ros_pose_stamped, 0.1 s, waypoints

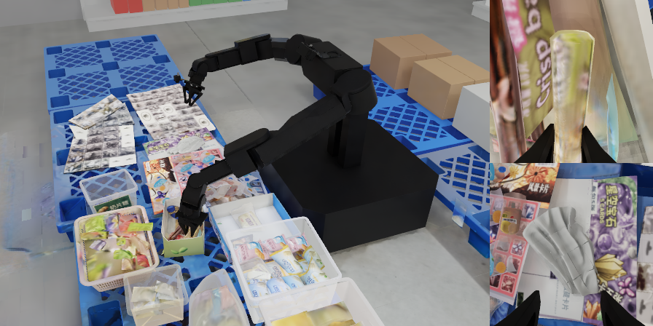R 425 -495 232, 44 26 -86, 17 -96 -20, 47. L 604 161 47, 14 -4 -99, -76 64 -13, 21. Camera 867 1484 1270, -28 -78 -56, -94 34 0
right_pose: {position: {x: 0.4253, y: -0.4951, z: 0.2315}, orientation: {x: -0.962, y: -0.059, z: -0.236, w: 0.121}}
right_gripper: {position: 0.0472}
left_pose: {position: {x: 0.6040, y: 0.1614, z: 0.0475}, orientation: {x: -0.423, y: 0.903, z: -0.047, w: 0.057}}
left_gripper: {position: 0.0205}

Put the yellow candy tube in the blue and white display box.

right_pose: {position: {x: 0.4252, y: -0.4951, z: 0.2313}, orientation: {x: -0.963, y: -0.055, z: -0.237, w: 0.118}}
right_gripper: {position: 0.0481}
left_pose: {position: {x: 0.6045, y: 0.1595, z: 0.0621}, orientation: {x: -0.428, y: 0.901, z: -0.054, w: 0.050}}
left_gripper: {position: 0.0149}
